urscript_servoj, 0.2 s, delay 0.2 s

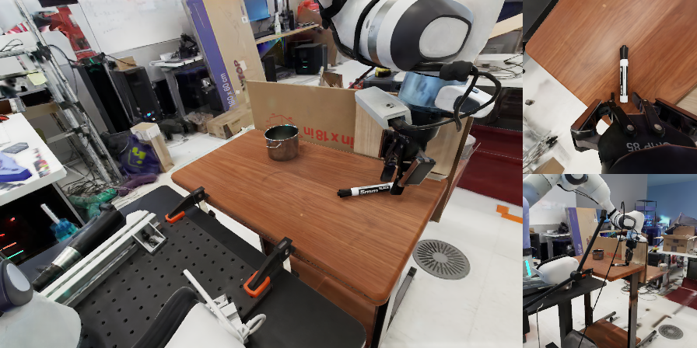R joints -10 47 -10 -91 14 126 16, 614 -184 20, -16 14 -98, 68 74 -1, 44. Camera 161 -337 359, 52 66 -55, 71 -68 -14
servoj([-0.1712, 0.8162, -0.1712, -1.5899, 0.2516, 2.2061, 0.2780])
rq_move(127)

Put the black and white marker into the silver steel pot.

servoj([-0.1687, 0.8094, -0.1648, -1.6156, 0.2570, 2.2243, 0.2716])
rq_move(129)
